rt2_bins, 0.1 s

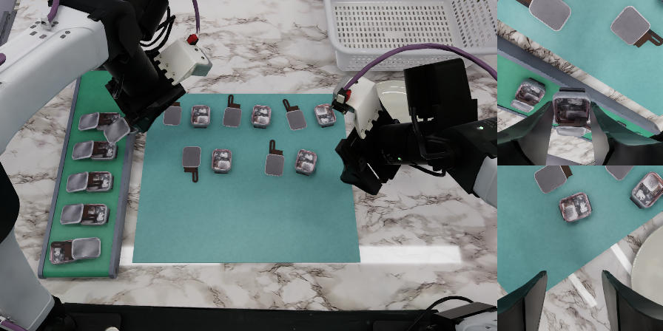R 277 -170 110, 34 53 -78, 83 -55 -1, 59. L 355 191 104, 12 -10 -99, -80 -60 -3, 38. Camera 7 3 704, 40 0 -92, 2 -100 1

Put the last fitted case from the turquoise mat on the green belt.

0 128 128 128 128 128 128 83 135 133 128 127 128 121 175
